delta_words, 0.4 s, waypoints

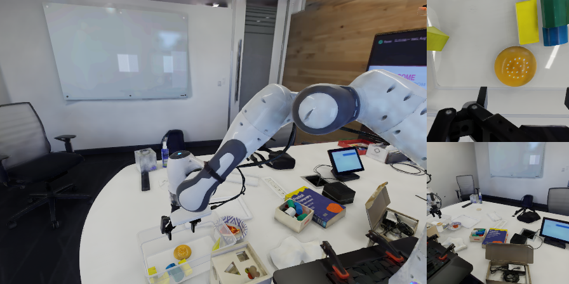R -102 624 620, 1 100 0, -90 1 -44, 88. Camera 720, 1 36 93, 100 -3 0

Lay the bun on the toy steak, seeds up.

R right 1 down 88 near 1 tipright 1
